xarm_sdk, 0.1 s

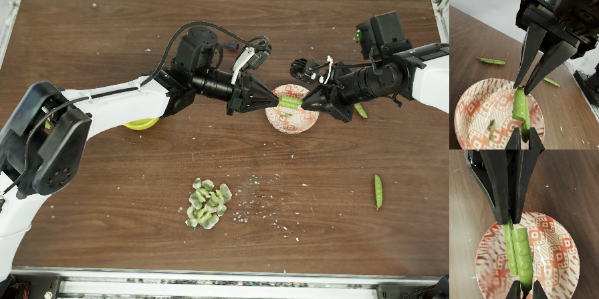R 382 -177 90, 13 61 -78, 96 -26 -4, 9. L 385 -103 93, -16 -96 -22, -87 3 50, 6. Camera 31 -19 726, 36 2 -93, 3 -100 -1
right.set_servo_cartesian([381.7, -177.4, 90.2, -177.0, -38.6, 73.0])
right.set_gripper_position(86)
left.set_servo_cartesian([384.9, -102.6, 92.7, 114.0, -57.0, -29.8])
left.set_gripper_position(56)

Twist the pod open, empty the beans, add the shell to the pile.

right.set_servo_cartesian([380.2, -176.7, 90.9, -176.6, -38.8, 72.9])
right.set_gripper_position(64)
left.set_servo_cartesian([382.9, -101.4, 92.6, 113.5, -55.2, -27.8])
left.set_gripper_position(38)
